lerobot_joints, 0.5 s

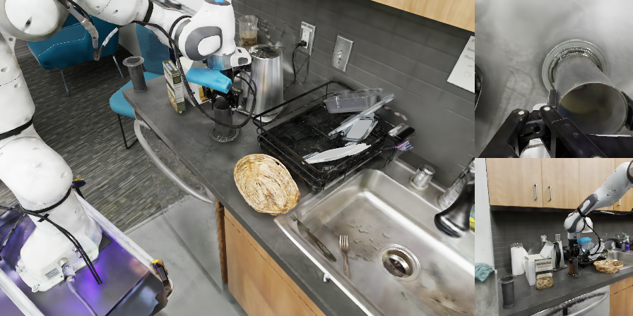R joints -2 7 -9 -122 1 130 -18, 550 -105 230, 1 0 -100, -10 99 0, 64. Camera -109 -656 851, 57 43 -70, 59 -80 0
{"j1.pos": -1.7, "j2.pos": 6.8, "j3.pos": -9.3, "j4.pos": -122.3, "j5.pos": 1.3, "j6.pos": 129.9, "j7.pos": -18.1, "grip.pos": 73}

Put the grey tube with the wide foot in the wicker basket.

{"j1.pos": -6.3, "j2.pos": -10.2, "j3.pos": -12.1, "j4.pos": -131.2, "j5.pos": -2.6, "j6.pos": 121.5, "j7.pos": -19.8, "grip.pos": 28}
